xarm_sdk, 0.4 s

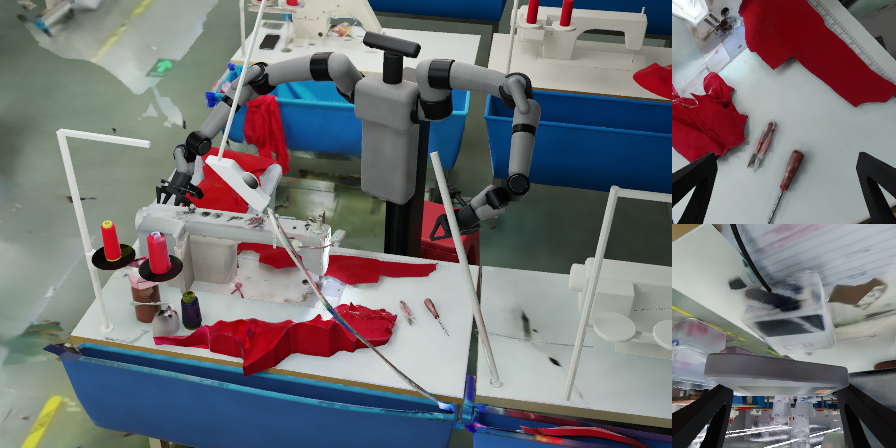R 482 -516 94, 65 -7 -76, 12 99 0, 67. L 275 338 215, 17 -62 -76, -91 19 -37, 89. Camera 2014 1104 1600, -68 -44 -58, -54 84 0
right.set_servo_cartesian([481.8, -516.2, 94.1, 179.8, 40.5, 173.1])
right.set_gripper_position(637)
left.set_servo_cartesian([274.6, 338.2, 215.1, -154.4, -32.2, -116.3])
left.set_gripper_position(844)

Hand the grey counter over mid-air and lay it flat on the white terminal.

right.set_servo_cartesian([482.0, -524.6, 89.4, 179.8, 40.4, 173.0])
right.set_gripper_position(249)
left.set_servo_cartesian([274.6, 338.1, 215.0, -154.4, -32.2, -116.3])
left.set_gripper_position(847)
